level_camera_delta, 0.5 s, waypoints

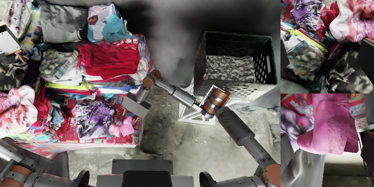R -60 1130 294, -34 86 -38, 85 11 -52, 71. L -514 717 404, 13 97 -22, -87 0 -49, 71. Camera 1268, 0 93 36, 100 0 0

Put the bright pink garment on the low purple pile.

R500523499500499500501 L500500500500500500501
